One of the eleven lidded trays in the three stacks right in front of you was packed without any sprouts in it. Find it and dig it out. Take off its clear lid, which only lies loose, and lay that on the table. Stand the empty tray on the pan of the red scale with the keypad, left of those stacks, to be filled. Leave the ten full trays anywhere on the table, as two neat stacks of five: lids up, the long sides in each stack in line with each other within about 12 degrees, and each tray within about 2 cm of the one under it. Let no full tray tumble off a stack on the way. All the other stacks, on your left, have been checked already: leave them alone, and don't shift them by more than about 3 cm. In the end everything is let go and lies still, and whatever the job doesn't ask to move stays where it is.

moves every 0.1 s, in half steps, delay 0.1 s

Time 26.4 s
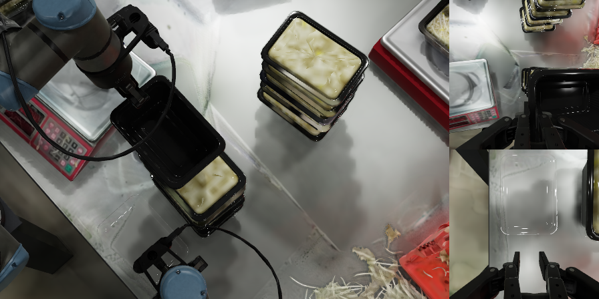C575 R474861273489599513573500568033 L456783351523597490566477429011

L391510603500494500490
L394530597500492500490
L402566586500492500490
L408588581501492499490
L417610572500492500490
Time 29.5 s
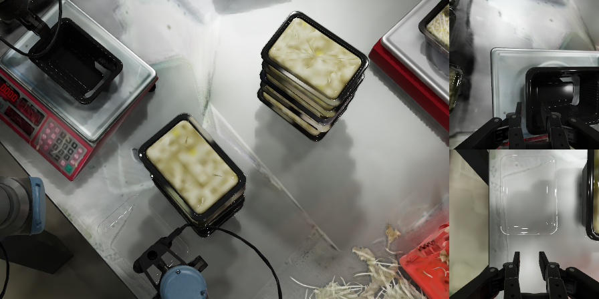C575 R474861273489599513573500568033 L401831401525597493574476437033

L493436504
L490450507
L493476507
L497488503
hold
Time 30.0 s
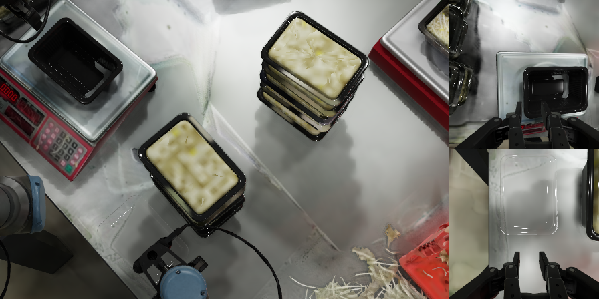C575 R474861273489599513573500568033 L399822402525597493574476437033

hold
hold
hold
hold
hold
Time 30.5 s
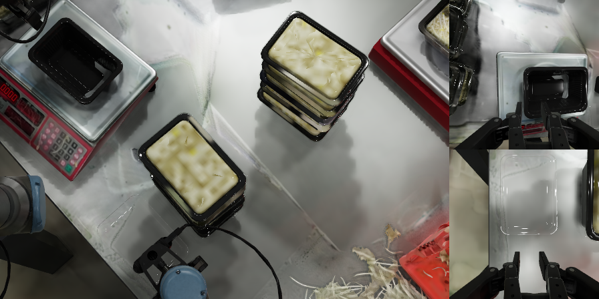C575 R474861273489599513573500568033 L400822402525597493574477437033

hold
hold
hold
hold
hold
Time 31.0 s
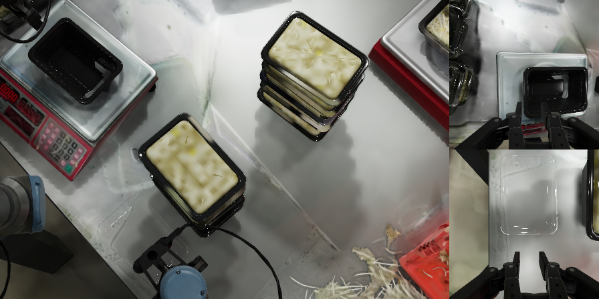C575 R474861273489599513573500568033 L400822402525597493574477437033

hold
hold
hold
hold
hold
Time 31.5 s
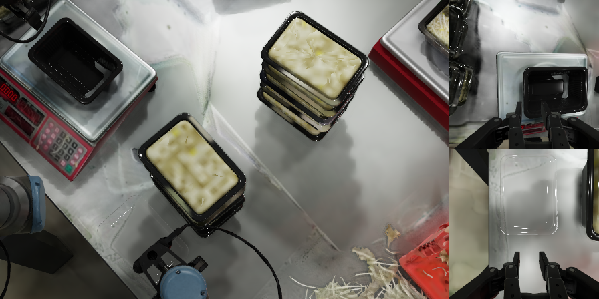C575 R474861273489599513573500568033 L400822402525597493574477437033

done
